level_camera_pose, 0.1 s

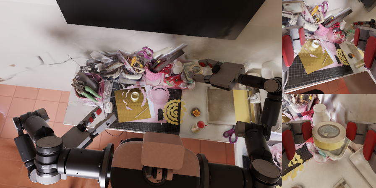R 325 1075 533, -56 66 51, 68 1 73, 64. L -167 1066 271, 64 24 73, 71 -55 -44, 106. Camera 1296, 1 94 33, 100 -1 0
R581769383444566551568501573064 L458766318564524573571445456106

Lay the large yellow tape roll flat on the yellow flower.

R580768380441563550565501576063
